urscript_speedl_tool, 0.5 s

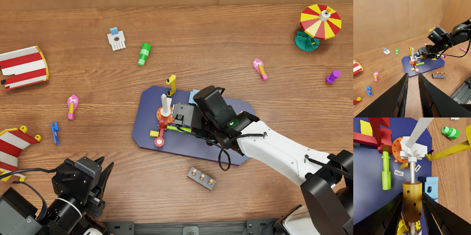R 63 816 292, -26 85 46, 19 -42 89, 36. L -147 604 109, 44 41 80, 87 1 -49, 21. Camera 886, 0 94 33, 100 0 0

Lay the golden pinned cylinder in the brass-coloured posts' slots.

speedl(in_tool([-0.008, -0.011, 0.019, -0.02, 0.00, -0.02]), a=5) # right
rq_move(255) # right
speedl(in_tool([0.000, 0.000, 0.000, 0.00, 0.00, 0.00]), a=5) # left
rq_move(195) # left
